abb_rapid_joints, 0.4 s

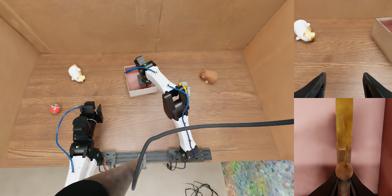R joints 27 136 117 -59 5 17, 465 -34 50, 21 1 -98, 17 -99 3, 12. L joints 0 29 13 -7 0 1, 266 249 157, 92 -1 -39, -1 -100 0, 48. Camera 5 -16 893, 38 -3 -92, -4 -100 1
T_ROB_R: MoveAbsJ [27.0,136.3,116.8,-59.4,5.3,17.0], vmax, fine, tool0;
T_ROB_R: g_MoveTo 12.4;
T_ROB_L: MoveAbsJ [0.3,29.0,13.0,-6.5,0.1,0.9], vmax, fine, tool0;
T_ROB_L: g_MoveTo 47.6;

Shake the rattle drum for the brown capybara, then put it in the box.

T_ROB_R: MoveAbsJ [26.2,138.6,118.0,-58.4,3.9,17.0], vmax, fine, tool0;
T_ROB_R: g_MoveTo 0.0;
T_ROB_L: g_MoveTo 47.9;
